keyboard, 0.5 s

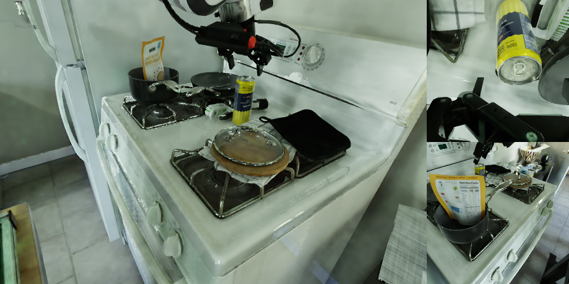R 103 184 686, 27 88 39, -81 0 58, 88. Camera 353, 3 53 85, 100 -5 0

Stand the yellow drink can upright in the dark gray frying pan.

> d3 f32 w3
